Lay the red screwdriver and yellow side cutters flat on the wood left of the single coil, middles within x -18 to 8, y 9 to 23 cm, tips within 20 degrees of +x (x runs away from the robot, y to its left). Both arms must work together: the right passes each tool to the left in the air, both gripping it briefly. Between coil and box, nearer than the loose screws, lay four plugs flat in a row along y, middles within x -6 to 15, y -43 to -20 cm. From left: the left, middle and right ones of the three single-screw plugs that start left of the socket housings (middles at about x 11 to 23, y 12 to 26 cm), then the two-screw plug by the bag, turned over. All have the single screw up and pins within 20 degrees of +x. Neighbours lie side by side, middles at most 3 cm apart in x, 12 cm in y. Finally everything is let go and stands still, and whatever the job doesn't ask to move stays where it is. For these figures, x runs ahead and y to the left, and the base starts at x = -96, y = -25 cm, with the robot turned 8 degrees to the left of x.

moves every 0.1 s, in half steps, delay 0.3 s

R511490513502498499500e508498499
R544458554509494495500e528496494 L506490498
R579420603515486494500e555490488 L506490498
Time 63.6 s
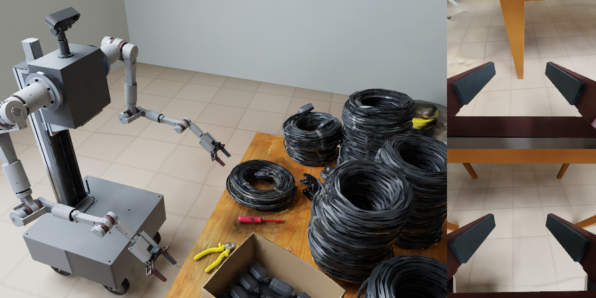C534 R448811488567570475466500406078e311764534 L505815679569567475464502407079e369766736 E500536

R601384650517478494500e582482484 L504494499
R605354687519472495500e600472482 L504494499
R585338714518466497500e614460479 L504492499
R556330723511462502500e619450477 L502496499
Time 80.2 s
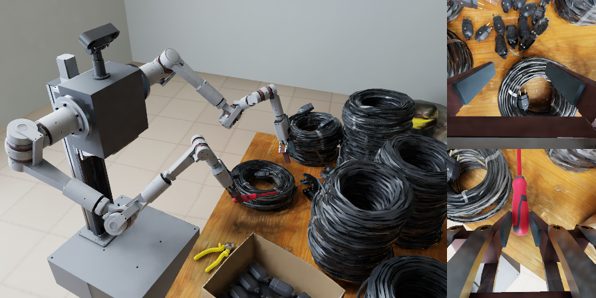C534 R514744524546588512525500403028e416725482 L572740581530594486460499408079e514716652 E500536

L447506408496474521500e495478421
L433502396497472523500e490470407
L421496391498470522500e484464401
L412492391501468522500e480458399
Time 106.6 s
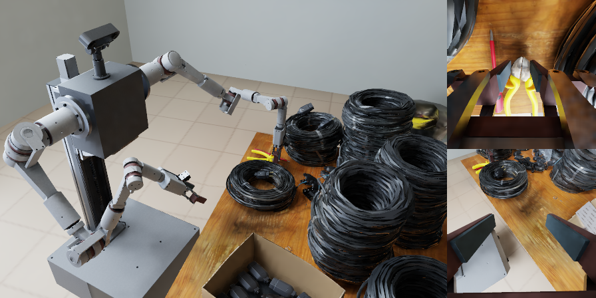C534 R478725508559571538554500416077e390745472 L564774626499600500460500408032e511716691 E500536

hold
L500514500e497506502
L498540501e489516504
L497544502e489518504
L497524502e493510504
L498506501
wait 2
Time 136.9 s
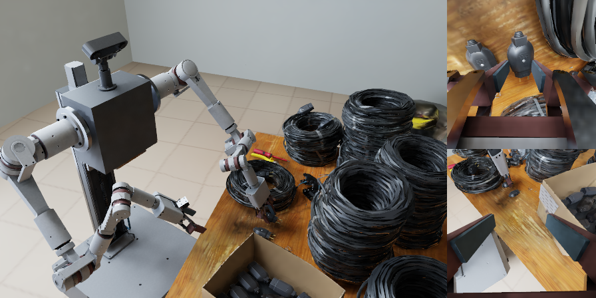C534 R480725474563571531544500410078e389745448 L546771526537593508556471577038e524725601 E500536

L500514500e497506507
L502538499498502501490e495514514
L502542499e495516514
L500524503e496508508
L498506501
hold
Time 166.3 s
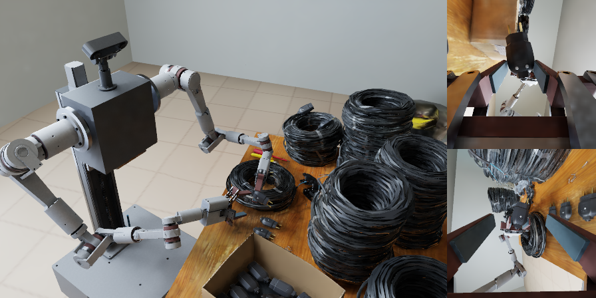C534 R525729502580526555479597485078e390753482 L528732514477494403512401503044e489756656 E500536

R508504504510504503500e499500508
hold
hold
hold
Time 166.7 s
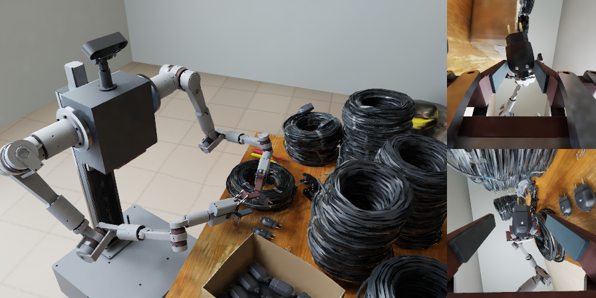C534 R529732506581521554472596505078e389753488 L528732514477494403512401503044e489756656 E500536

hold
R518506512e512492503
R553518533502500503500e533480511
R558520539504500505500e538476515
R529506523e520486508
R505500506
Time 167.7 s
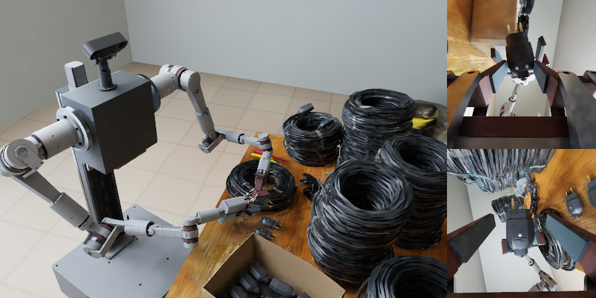C534 R537735512581522554470595507078e394750490 L528732514477494403512401503044e489756656 E500536

R500500500500500500460
R500500500500500500460
R500500500500500500460
R500500500500500500460
R500500500500500500460
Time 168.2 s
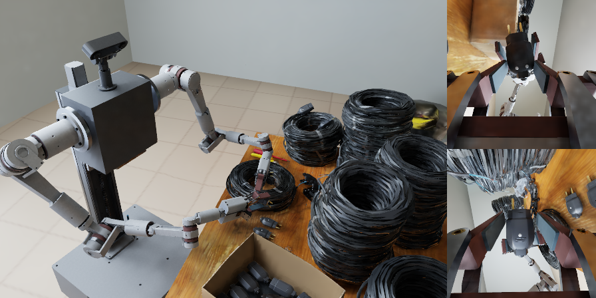C534 R537735512581522554470595508043e394750490 L528732514477494403512401503044e489756656 E500536

R500500500500500500460
hold
hold
hold
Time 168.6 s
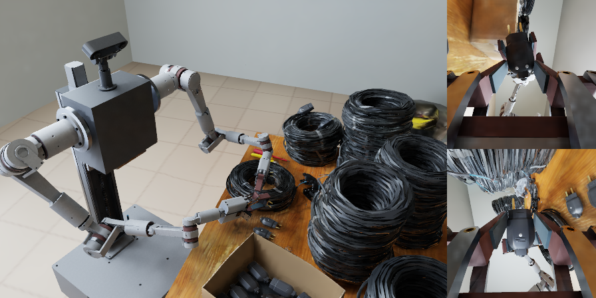C534 R537735512581522554470595508043e394750490 L528732514477494403512401503044e489756656 E500536

hold
L500500500500500500535
L500500500500500500535
L500500500500500500528
L500500500500500500509
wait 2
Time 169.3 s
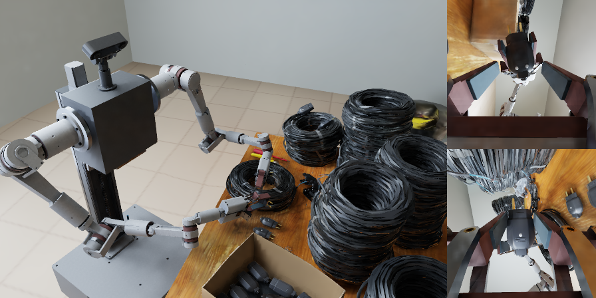C534 R537735512581522554470595508043e394750490 L528732514477494403512401503077e489756656 E500536

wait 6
L513508542e493496527
L532512623e479486577
L535510640e476480586
L520506572e487488547
L505502516
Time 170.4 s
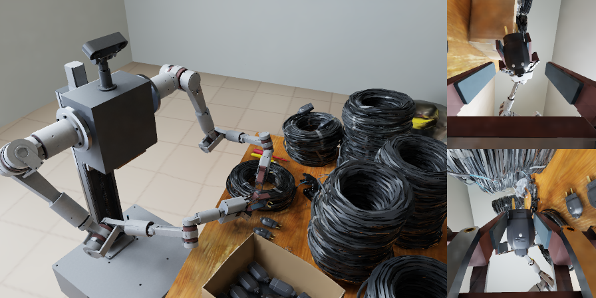C534 R537735511581522554470595508043e394750490 L531732525476492403512401505078e488755660 E500536

hold
hold
hold
R501508509492494503490e510494490
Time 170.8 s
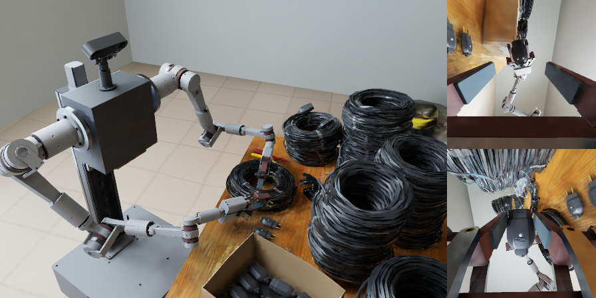C534 R538735512581522554470595507043e395750490 L534733535477493403512401504078e486753668 E500536

R503530532471482508490e533480471
R500560542447470516490e557460449
R494586522430462523490e575442433
R487598472419462529490e582424426
R481588415416470534490e581414427
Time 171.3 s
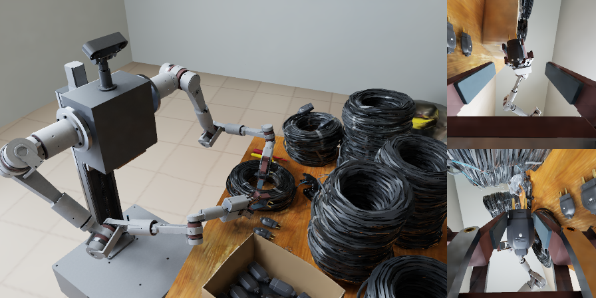C534 R537742518572538558464592484043e401745484 L534733535477493403512401504078e486753668 E500536

R478564378422480532490e571412434
R480532374437488526490e553424447
R487510411461496518490e532450469
R497498462485500506490e515478489
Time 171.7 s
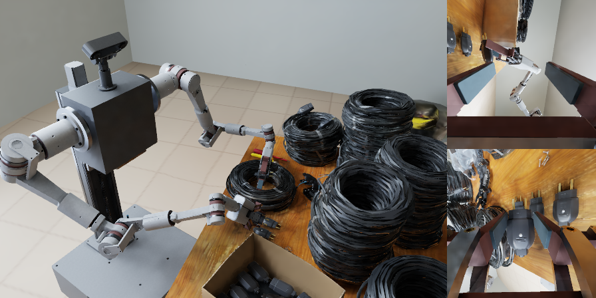C534 R533762504545582535456555429043e415731472 L534733535477493403512401504078e486753668 E500536

R501498492
hold
hold
hold
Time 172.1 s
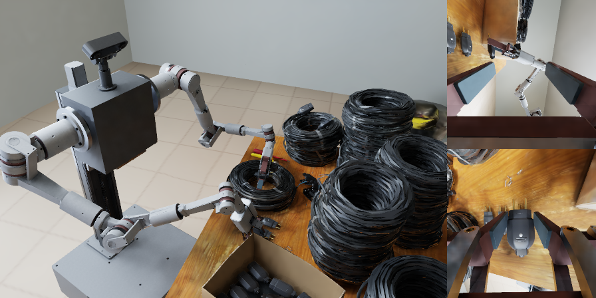C534 R531763492538590521453538420042e421723466 L534733535477493403512401504078e486753668 E500536

R494516495487500507490e507490507
R482548476460500519490e525472521
R475556449439500525490e535458534
R482532448448500518490e528466529
R494508477476500508490e512482513
hold
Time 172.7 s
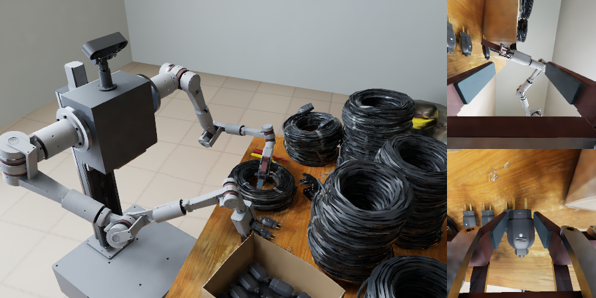C534 R527772485527596496450511414042e423720469 L534733535477493403512401504078e486753668 E500536

hold
hold
hold
R502514499500502500490e497504502
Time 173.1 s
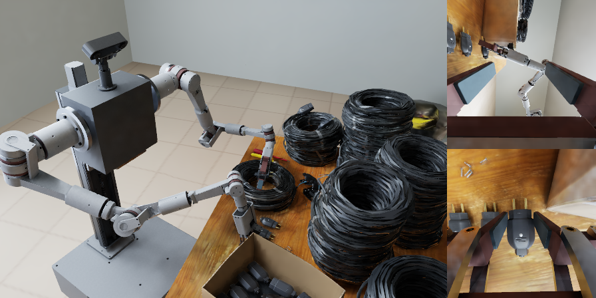C534 R527773483524596486450500413042e426717472 L534733535477493403512401504078e486753668 E500536

R503538500500504500490e493512507
R501544502e493514507
R498524501e495508504
R498506501
hold
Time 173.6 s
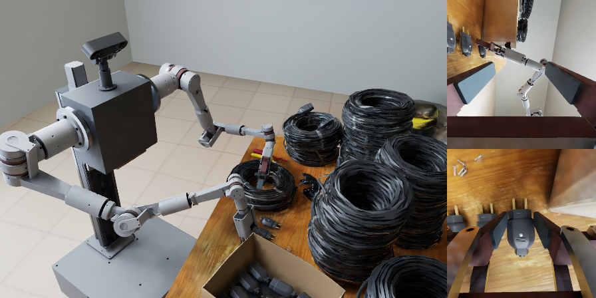C534 R527778482523596486448500414042e425718472 L534733535477493403512401504078e486753668 E500536

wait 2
R500500500500502500514
R499500498500502500512
R500500500500500500511
hold
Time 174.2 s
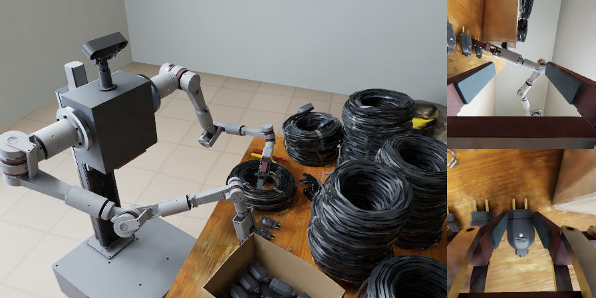C534 R527780483523596486448500415043e425718473 L534733535477493403512401504078e486753668 E500536

hold
hold
hold
hold
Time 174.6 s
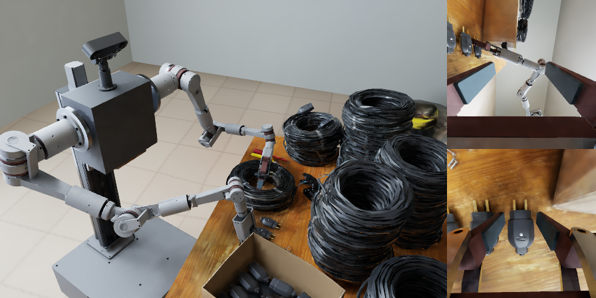C534 R527780483523596486448500415052e425718473 L534733535477493403512401504078e486753668 E500536

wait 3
R498482504e502498499
R489438513e506492501
R478392521e510484503
R471372521e511480505
R469382515e510480503
R477420509e507486503
R491468504e503494500
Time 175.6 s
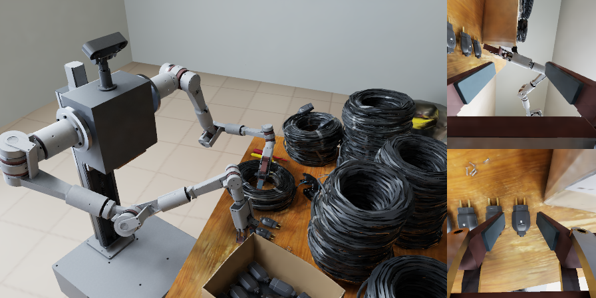C534 R522761485522596485448499415052e426716473 L534733535477493403512401504078e486753668 E500536

R498494501
hold
hold
hold
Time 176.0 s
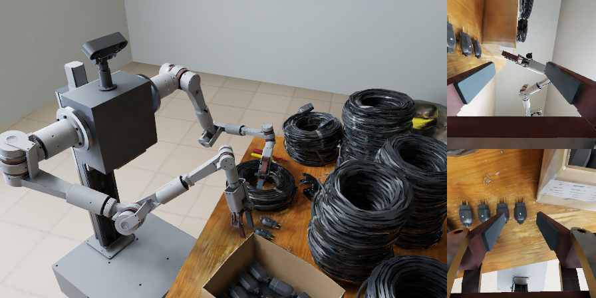C534 R519750486524596485447500415052e428714474 L534733535477493403512401504078e486753668 E500536

hold
hold
hold
hold
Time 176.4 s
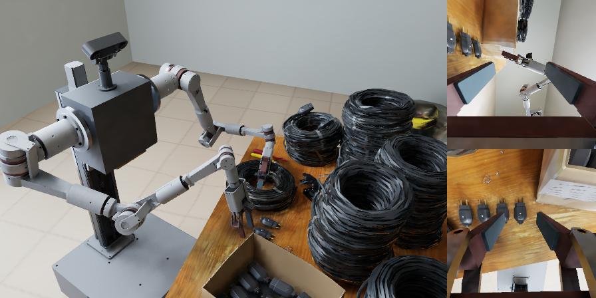C534 R519750486524596485448500415052e428714474 L534733535477493403512401504078e486753668 E500536

hold
hold
hold
hold
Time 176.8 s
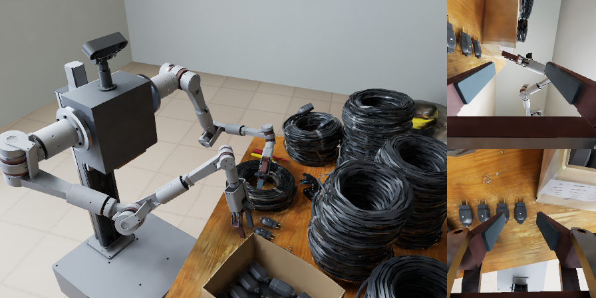C534 R519750486524596485448500415052e428714474 L534733535477493403512401504078e486753668 E500536

hold
hold
hold
hold
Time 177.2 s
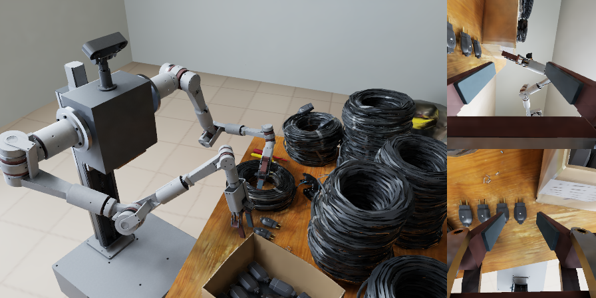C534 R519750486524596485448500415052e428714474 L534733535477493403512401504078e486753668 E500536

done
